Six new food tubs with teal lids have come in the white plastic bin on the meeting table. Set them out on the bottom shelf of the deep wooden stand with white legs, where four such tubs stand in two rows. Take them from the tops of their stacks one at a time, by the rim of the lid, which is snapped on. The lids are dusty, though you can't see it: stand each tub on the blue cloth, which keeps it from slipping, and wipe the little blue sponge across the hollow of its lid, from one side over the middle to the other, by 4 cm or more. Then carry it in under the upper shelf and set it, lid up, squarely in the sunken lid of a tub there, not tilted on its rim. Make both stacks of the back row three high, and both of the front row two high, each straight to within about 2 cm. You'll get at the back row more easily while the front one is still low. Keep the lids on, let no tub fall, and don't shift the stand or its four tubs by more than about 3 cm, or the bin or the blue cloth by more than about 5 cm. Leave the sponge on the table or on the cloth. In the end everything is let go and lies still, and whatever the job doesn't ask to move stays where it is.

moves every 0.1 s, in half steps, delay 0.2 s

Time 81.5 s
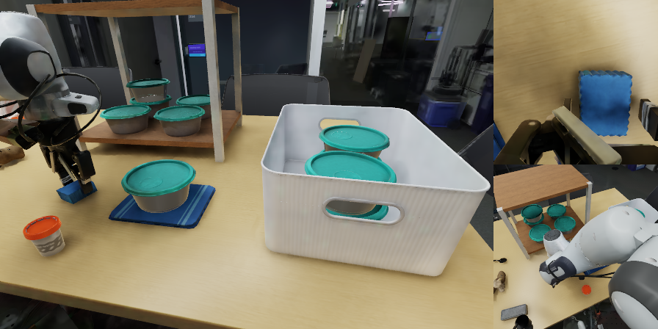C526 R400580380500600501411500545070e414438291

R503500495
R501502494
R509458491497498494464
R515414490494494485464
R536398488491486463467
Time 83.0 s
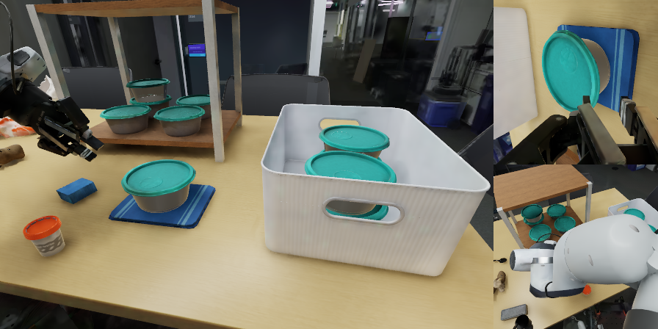C526 R424553372577564498437576513034e407436285

R539572492487488470500
R546556500490496485500
R548538504492500493500
R532524504494500499500
R515518502
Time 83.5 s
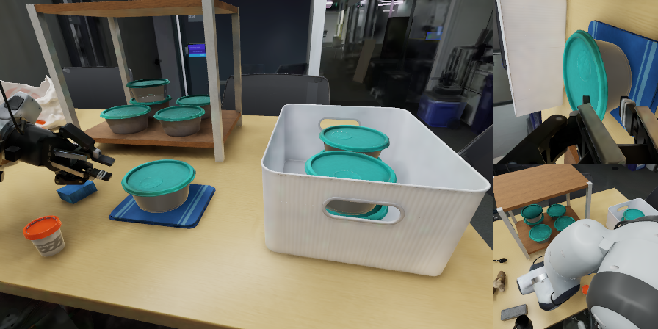C526 R431561369591540503460591502034e407442300

R503518499
R498518499495498502500
R498518499495498502500
R497518501
R496514503
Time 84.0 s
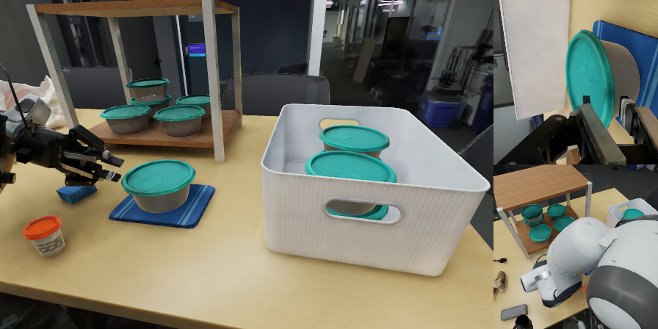C526 R434562369592539503461592502034e408443301

R496510503
R498504503
R498500503
R500498504
R500496504
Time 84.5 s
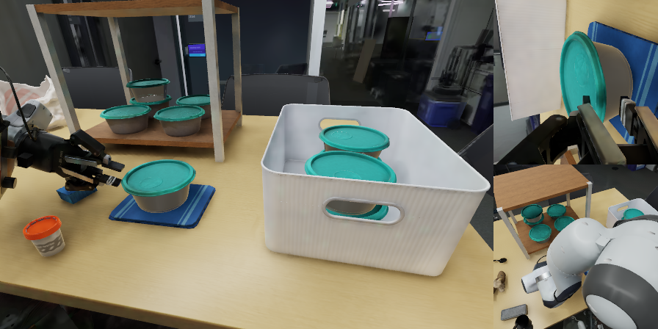C526 R434564369592540503460592500034e408443302

R500496504
R498498503
hold
hold
hold
hold
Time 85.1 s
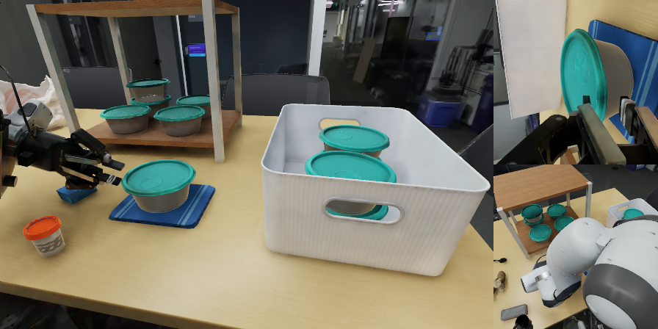C526 R434564369592540503460592499034e408443302

R513504498
R523506499
R526508499
R526510499
R518510496
R512508495
R507506495499500502494
R506504494499500502494
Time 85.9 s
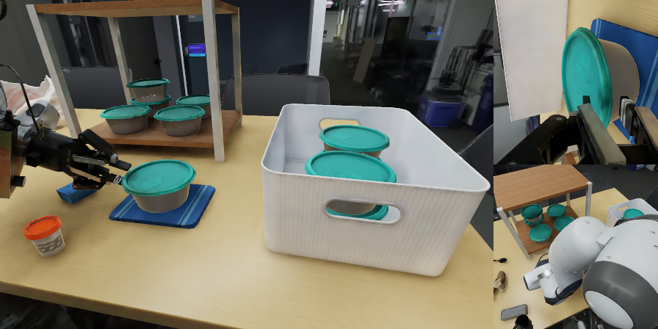C526 R437565370592540502460592500034e408444303

R506504494
R505502496
hold
hold
R497496498
